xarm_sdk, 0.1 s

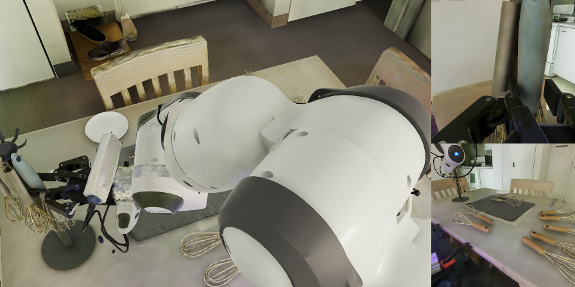R 501 378 308, 43 90 -5, 90 -43 0, 33. Camera -28 204 958, 59 -24 -77, -37 -93 0
arm.set_servo_cartesian([500.5, 377.9, 307.9, -177.9, -87.2, 62.4])
arm.set_gripper_position(320)

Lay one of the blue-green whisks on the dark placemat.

arm.set_servo_cartesian([503.2, 378.3, 306.7, -176.6, -87.2, 61.1])
arm.set_gripper_position(323)
